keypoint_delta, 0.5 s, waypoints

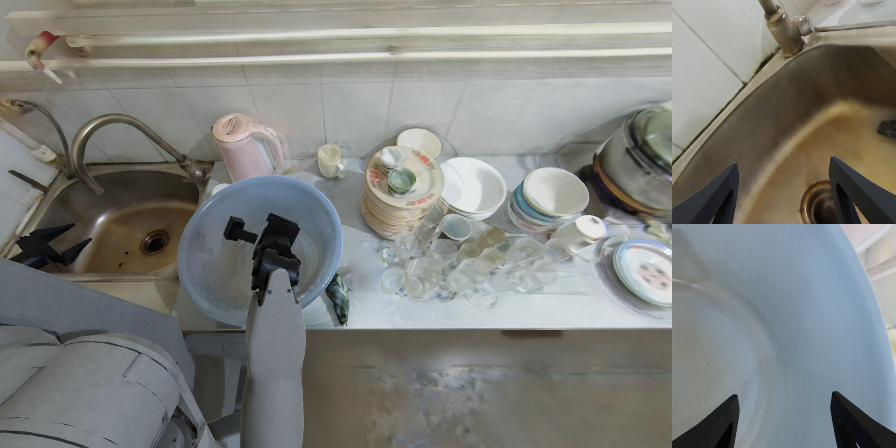R -158 566 305, -23 64 74, 46 -59 66, 55. L -731 646 341, 49 27 83, 65 53 -55, 55. Camera 733, -2 87 49, 100 2 0

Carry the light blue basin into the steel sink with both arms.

R565454457496515471445499490 L533496460496498508550433479
